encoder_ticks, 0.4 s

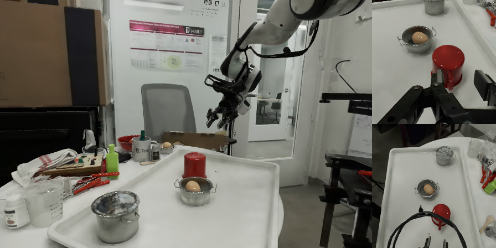R joints -35 62 -15 -69 58 87 38, 570 -294 179, 22 82 -53, 97 -26 -1, 45. Camera 350 485 331, 39 -90 -18, -92 -40 1
1648,2756,1874,1258,2708,3036,2482,45

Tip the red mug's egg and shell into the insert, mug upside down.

1646,2763,1877,1269,2711,3038,2482,45
